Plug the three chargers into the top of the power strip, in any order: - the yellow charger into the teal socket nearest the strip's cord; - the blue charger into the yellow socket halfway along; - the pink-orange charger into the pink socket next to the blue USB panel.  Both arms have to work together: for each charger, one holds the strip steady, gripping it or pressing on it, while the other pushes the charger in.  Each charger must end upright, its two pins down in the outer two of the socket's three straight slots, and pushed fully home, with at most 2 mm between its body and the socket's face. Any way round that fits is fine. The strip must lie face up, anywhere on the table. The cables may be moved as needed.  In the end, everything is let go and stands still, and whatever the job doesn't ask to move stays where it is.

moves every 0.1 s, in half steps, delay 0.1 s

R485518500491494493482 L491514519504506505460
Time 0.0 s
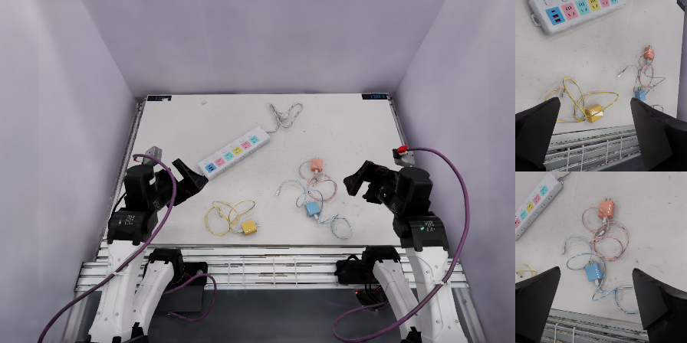C559 R570682351479548585592539500084 L451682349530553579579440510083

R471538499480490489482 L483526540509512511460
R450562500460480478488 L470548576520530526460
R444576502444476468500 L461558606535548539460
R444574502439474461500 L462556619548564551460
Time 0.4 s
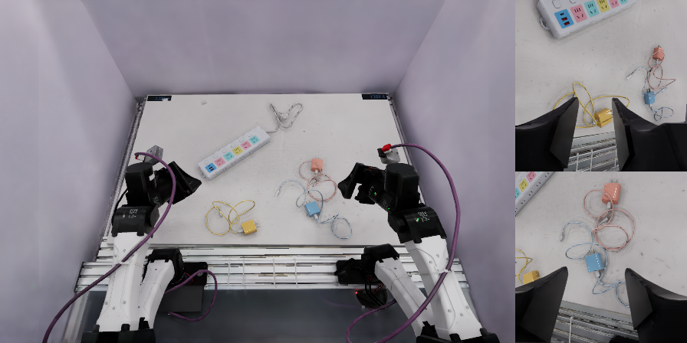C559 R563689350474560575594534505067 L448689354530556577582444508031

R450556505440474458500 L464544623560574557478
R454544505445474459500 L467528625570580561500
R457540501446470460500 L463524630575582563500
R460544498443466459500 L465518620570572557500
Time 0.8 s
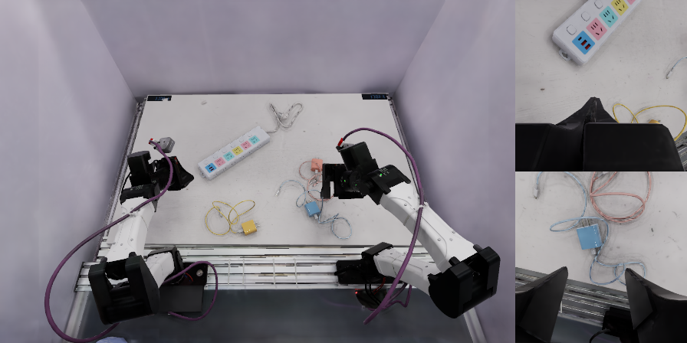C559 R554702351479586546598518510067 L442703368539556573590459483000

R462552493440464458500 L467510608565562548500
R471550489446466462500 L473486593555546537500
R480546485453470468500 L477466582551534528500
R495532483469478479500 L484458559541524519500
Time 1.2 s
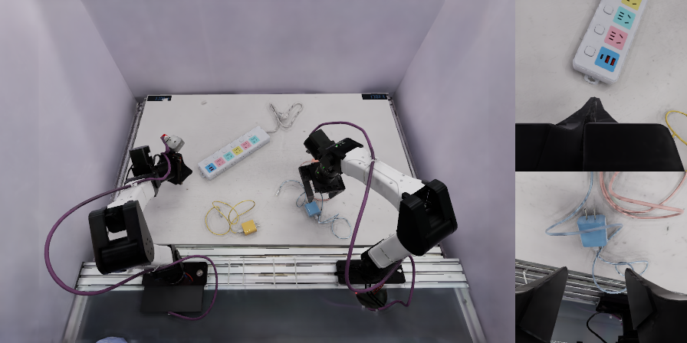C559 R546714352494599511597503524067 L437714382550552570585485450000

R499520487479484487500 L492458541531516511500
R500504491491488493500 L495462528523512507500
R499492494495492498500 L495464524519508505500
R498488496497492499500 L494466522516508502500
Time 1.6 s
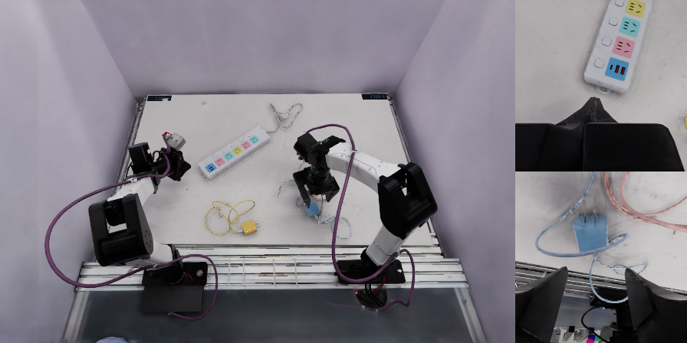C559 R545720351501600500595499530067 L436713386552548571583494444000

R498486496497494499500 L495468519514506503500
R498486496 L496472517512506502500
R498486496 L500484509507504501500
R498488496 L501494502
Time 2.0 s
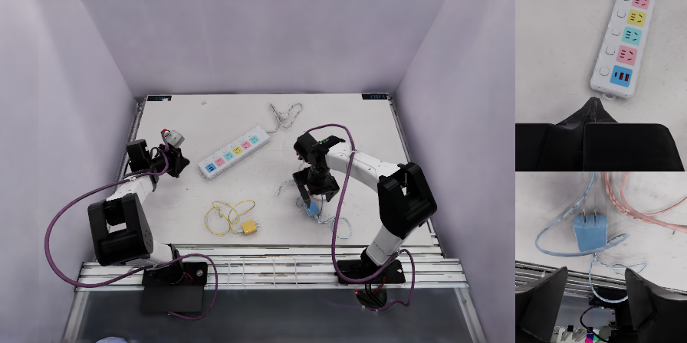C559 R545719351501600500595499531067 L435709388553544572581498442000

R498492496
R500496496
hold
hold
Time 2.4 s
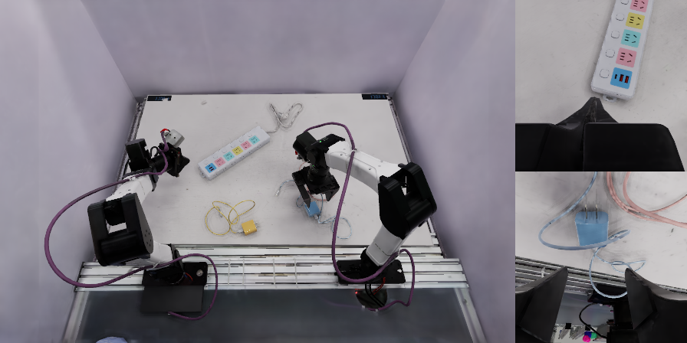C559 R545718351501600500595499533067 L435709389554543572580499441000

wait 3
R498514501
R496530500
R495552498
R496566495
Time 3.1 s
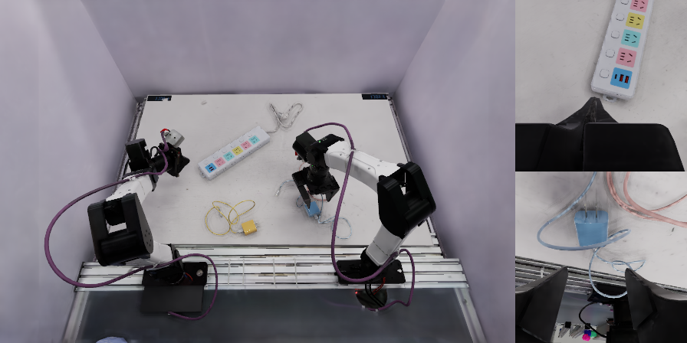C559 R545719350502600499594499533067 L435709389554543572580499441000

R497572493
R495552498
R494544502
R494538502506502504500
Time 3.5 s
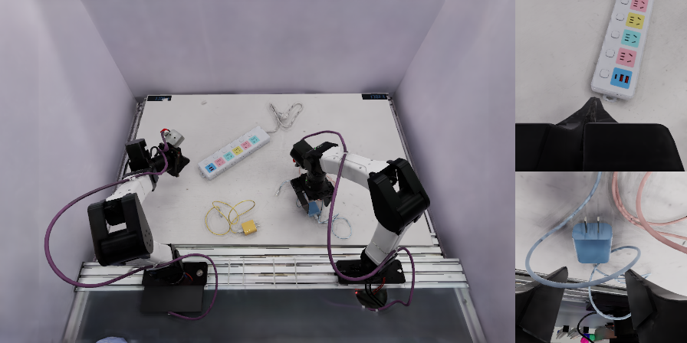C559 R545727349503600497594498534067 L435709389554543572580499441000

R500540500
R500540496
R501536497
R501534497
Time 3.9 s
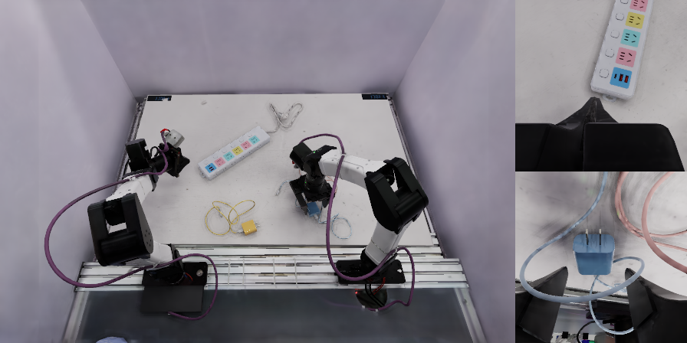C559 R544730350502600499594499534067 L436709388554544572580499441000

R500534496
R502532495
R502528495
R504522494
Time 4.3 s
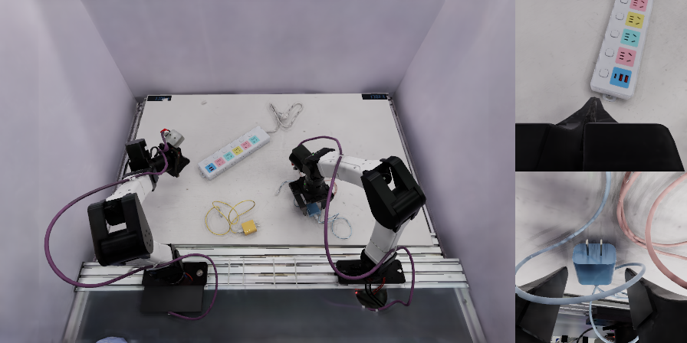C559 R544733350501600499594499535067 L436709388554544572580499441000

R504516494
R503514492
R505514491
R505514491
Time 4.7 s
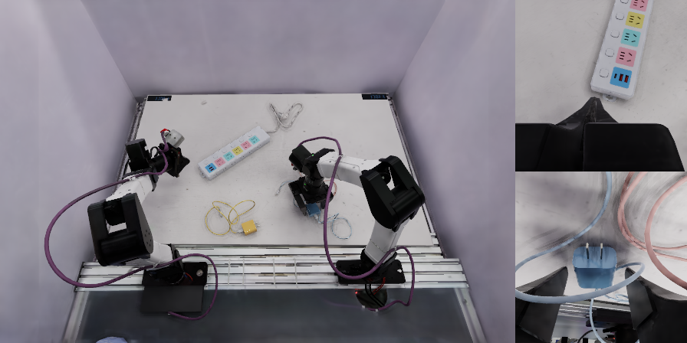C559 R544734350501600500594499535067 L435709388554544572581499441000

R503512492
R501506497
hold
hold
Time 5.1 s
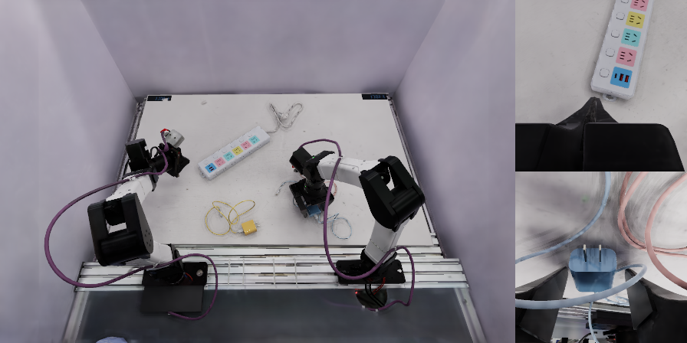C559 R544736349501600499594499534067 L435709388554544572581499441000

hold
hold
hold
R501500497497500499460
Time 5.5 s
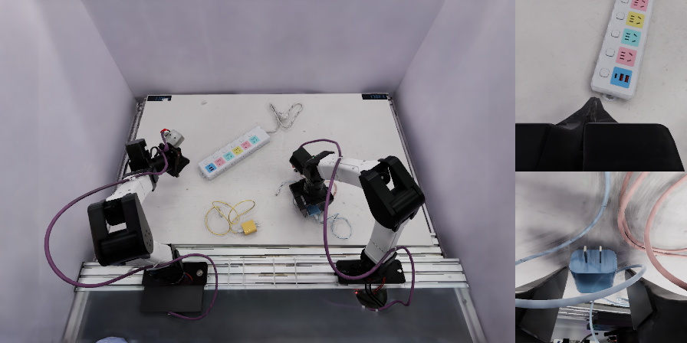C559 R544736350501600500594499533067 L435709388554544572581499441000

R502500499499500498460
R502500499499500498460
R502500499499500498460
R502500499499498498460
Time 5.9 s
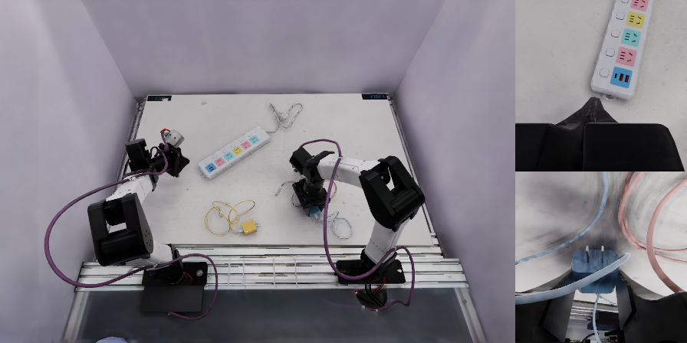C559 R544736349501600499594500533043 L435709388554544572581499441000

R502500499499500498460
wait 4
R497476503
R493452505
R463418514500518500490
R434388524503538501490
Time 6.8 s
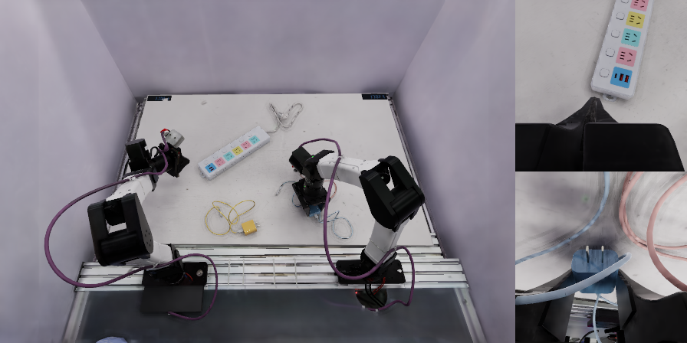C559 R543734350502600499594499533043 L435709388554544572581499441000

R401394532503562501490
R389420526497580499490
R388464518491592495490
R390490517489598496490
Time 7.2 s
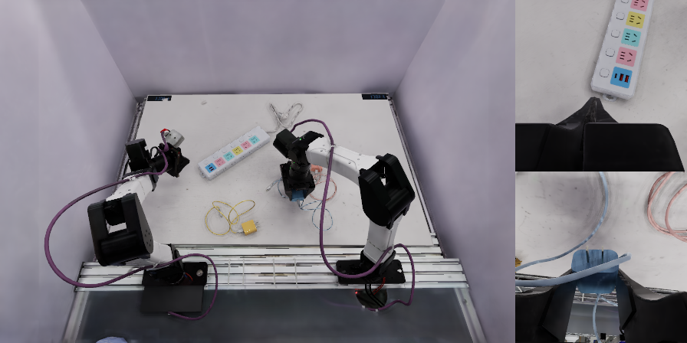C559 R527720357498600503600501509043 L435709388554544572581499441000

R388518523492598497490
R382536530497596499490
R405552526500574500490
R429560522500554500490
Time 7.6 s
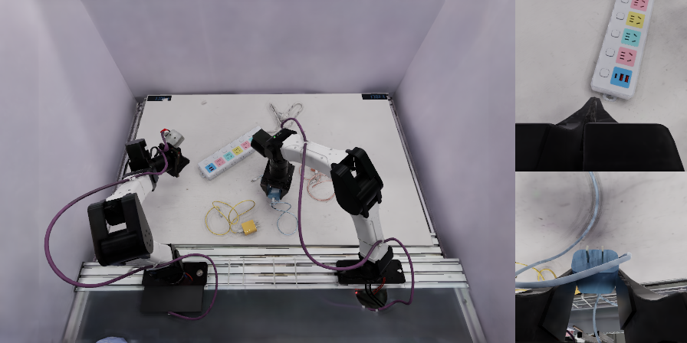C559 R509726360502600499595498468043 L435709388554544572581499441000

R456548519503532503490
R467532525507520506490
R474514525508512509490
R479508522508506509490
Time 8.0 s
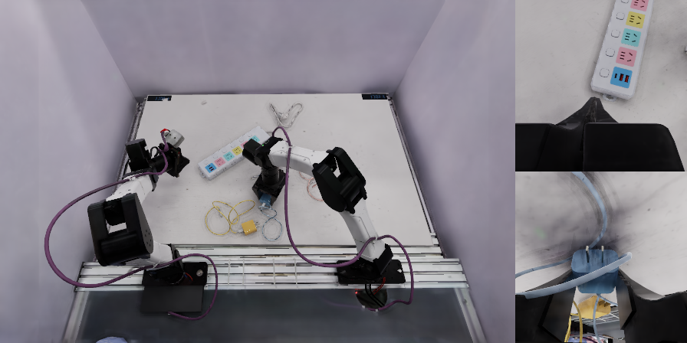C559 R504735360505600495588493453043 L435709388554544572581499441000

R480508520508504508490
R480506520508504508490
R482506519508502508490
R482506519508502508490
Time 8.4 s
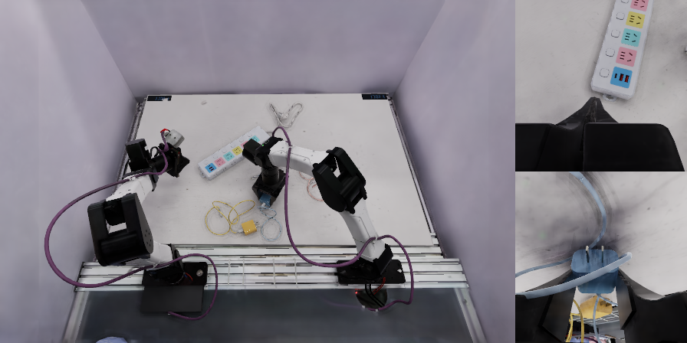C559 R504735360505600495587493452043 L435709388554544572581499441000

R482506519508502508490
R482506519508502508490
R482506519508502508490
R484506518508502508490
R489506514504502505490
